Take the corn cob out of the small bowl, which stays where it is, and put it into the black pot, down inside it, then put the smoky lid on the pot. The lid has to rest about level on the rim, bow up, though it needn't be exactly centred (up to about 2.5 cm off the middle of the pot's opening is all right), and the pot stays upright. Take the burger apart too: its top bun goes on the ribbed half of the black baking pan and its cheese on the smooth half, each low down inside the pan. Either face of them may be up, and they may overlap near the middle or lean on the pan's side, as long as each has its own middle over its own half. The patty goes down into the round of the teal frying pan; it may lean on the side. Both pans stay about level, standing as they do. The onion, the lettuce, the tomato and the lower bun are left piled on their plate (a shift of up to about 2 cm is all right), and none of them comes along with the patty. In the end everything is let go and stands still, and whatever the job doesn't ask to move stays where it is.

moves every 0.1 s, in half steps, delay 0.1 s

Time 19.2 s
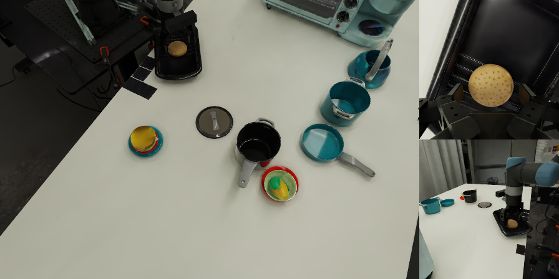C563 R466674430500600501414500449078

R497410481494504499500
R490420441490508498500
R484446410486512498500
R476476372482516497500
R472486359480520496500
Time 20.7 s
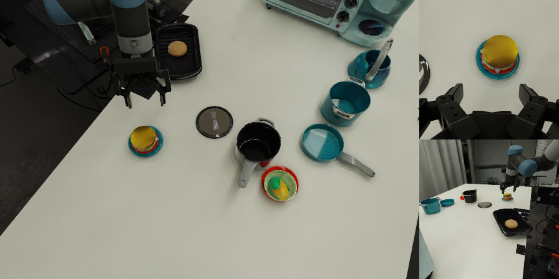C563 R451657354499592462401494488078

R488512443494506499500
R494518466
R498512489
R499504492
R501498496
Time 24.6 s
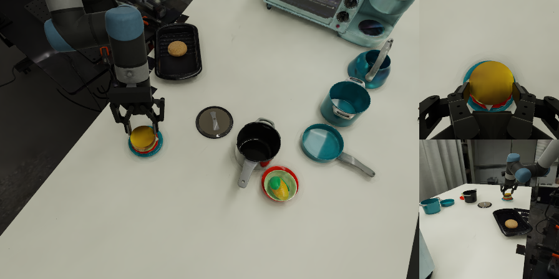C563 R448665341498591459400494492059

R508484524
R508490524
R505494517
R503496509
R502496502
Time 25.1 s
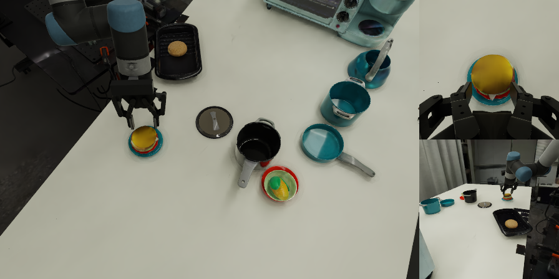C563 R450663344498591459400494492054

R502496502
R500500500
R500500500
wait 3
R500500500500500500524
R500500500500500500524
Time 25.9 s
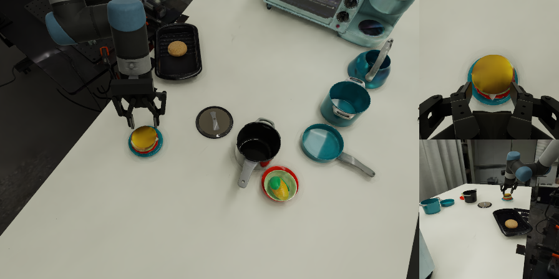C563 R450663344498591458400494492054

R500500500500500500524
R500500500500500500511
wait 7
R499506486
R497512471
R497518471
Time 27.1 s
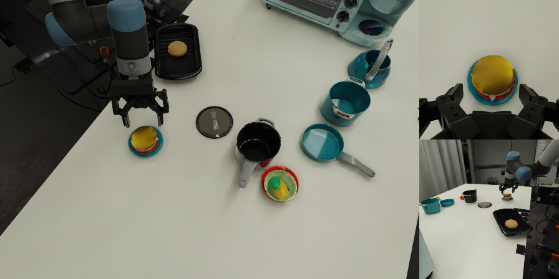C563 R450664342498591458400494493078

R498522479
R499516492
R499508494
hold
hold
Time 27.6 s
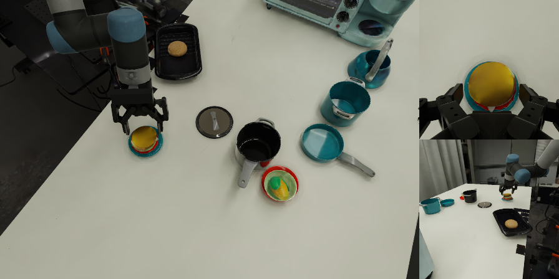C563 R449666340498591458400494492078

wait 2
R500500500500500500476
R500500500500500500476
R500500500500500500476
R500500500500500500492
R500500500500500500495
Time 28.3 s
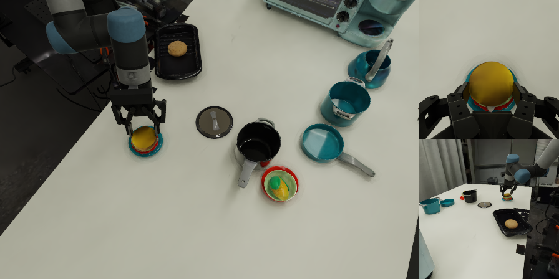C563 R449666340498591458400494492059

R500500500500500500495
R500500500500500500495
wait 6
R500498500
R500494500
R500492500
R500490500
R503486507
R503480515
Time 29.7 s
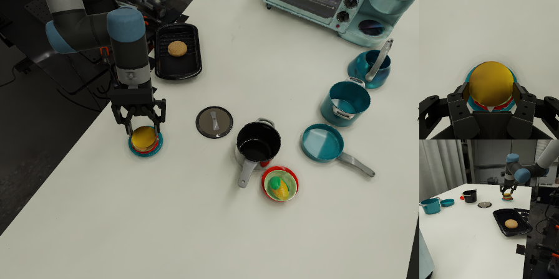C563 R449666340498591459400494492059

R506482521
R506488523
R505494517
R503494509
R502496502
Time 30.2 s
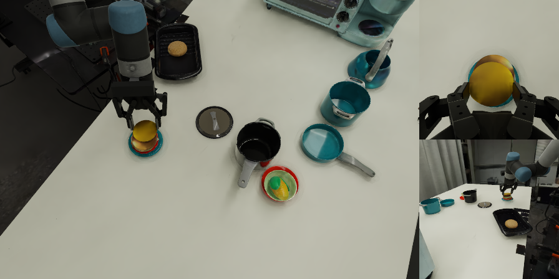C563 R450664344498591459400494492059

R502496502
R502496502
R502496502
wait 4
R503494517
R508490534500504500490
R518484572498510500490
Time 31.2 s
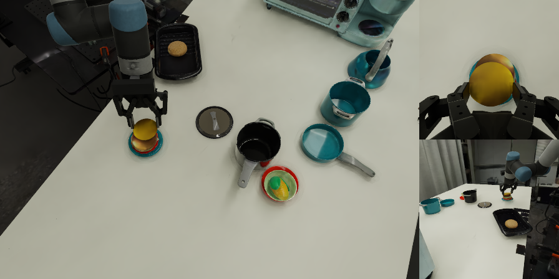C563 R451663345498591458400494493059

R525482598496514499490
R532486626494520497490
R535492632494524497490
R536498639494528497490
R536498639494528497490
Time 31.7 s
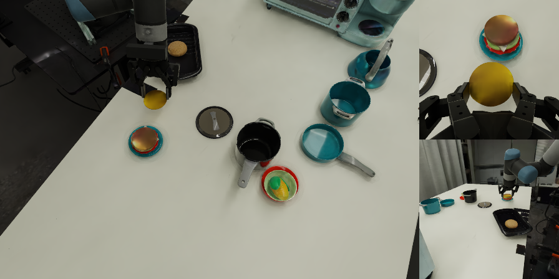C563 R457660370493590456400495507059

R536500639495528495490
R536500639495528495490
R532504630494524497490
R529508621496520497490
R523516598498514500490
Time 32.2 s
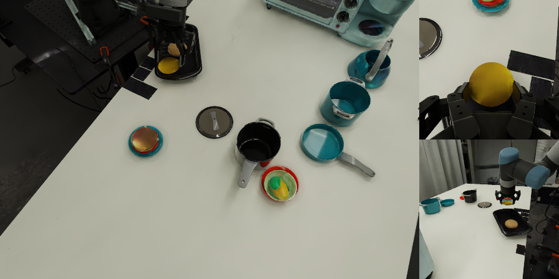C563 R465660401486588454404499528059

R520520581498510500490
R513518553
R510516536
R503510515
R501508506
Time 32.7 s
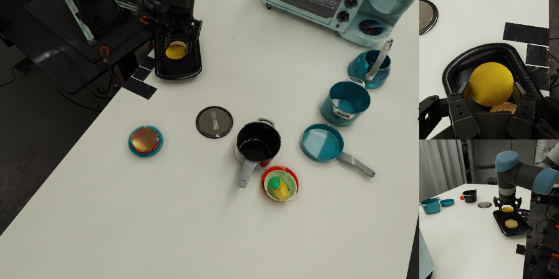C563 R469663415484587454406500533059

R498504502
R500504502
R500504502
hold
hold
hold
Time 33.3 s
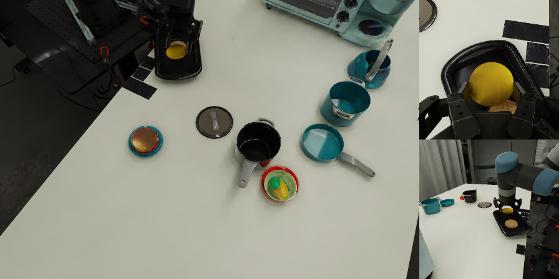C563 R469664416484587454406500533059

R500518500
R500536500
R500552500
R500552500
R500542500
R498528500
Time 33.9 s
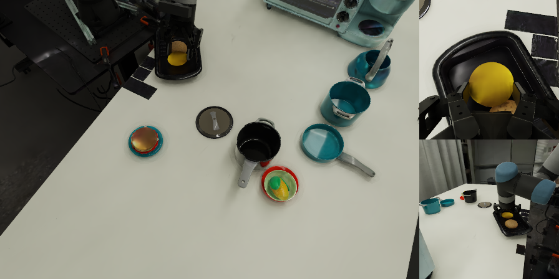C563 R469673416484587454406500533059

R498514500
R498506500
hold
hold
hold
R500500500500500498519
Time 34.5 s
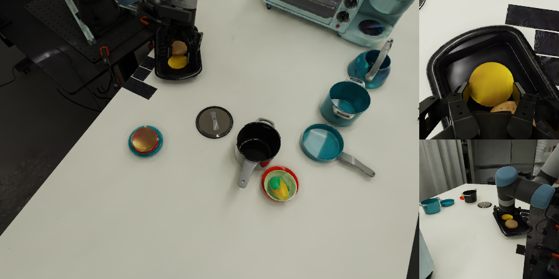C563 R469675416484587454406500533059

R500498500500500498519
R500498500500500500519
R500496500500500500510
R502480498
R502462498
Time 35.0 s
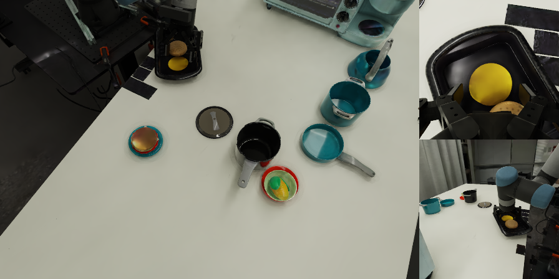C563 R469675416484588454406500533078

R499434494502496500500
R498416487502492500500
R490426454506482501500
R483450424508474499500
R471478389514460500500
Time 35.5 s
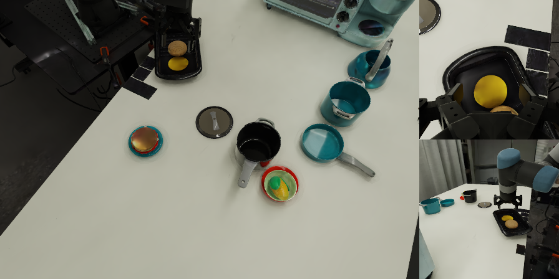C563 R467661411486589456404498526078

R468486374516452501500
R464492361518444503500
R464494361520442504500
R464496361520440504500
R463496363522440502500
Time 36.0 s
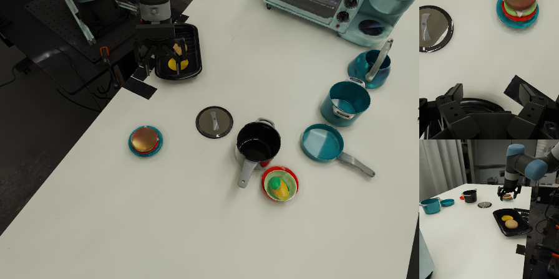C563 R460659383501594466401496486078

R463496363520442502500
R463496363520442502500
R466498372518450503500
R466498382516458503500
R472502404510472502500
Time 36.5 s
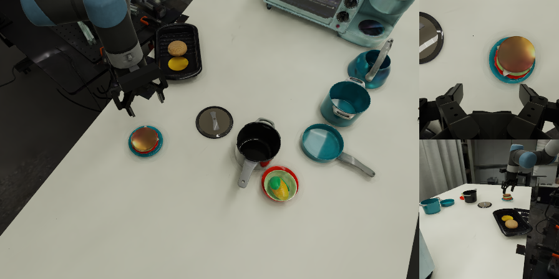C563 R451658353510598484416499445078

R478506421508478501500
R488516453504488501500
R493520472502494500500
R497516491
R499506496
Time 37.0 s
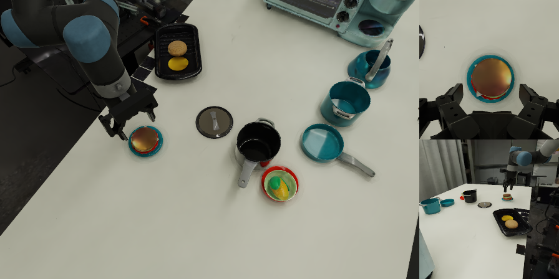C563 R447661339511599489424501435078

hold
hold
R505512495
R508526491
R508536491
R507538493
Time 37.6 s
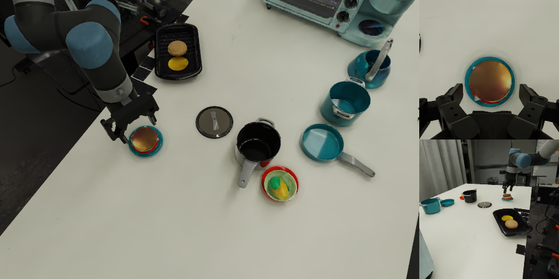C563 R448663339511599489424501435078

R507530495
R506524499
R502512500
R502508500
R502504500
